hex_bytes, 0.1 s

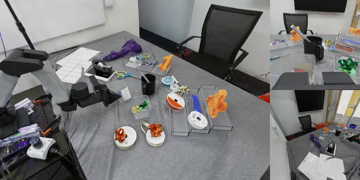R -119 558 566, 88 8 47, 47 -4 -88, 1. Camera 623, -4 67 74, 100 6 0

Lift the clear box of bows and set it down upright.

7DF7FB7F97FD7FC80AFFF
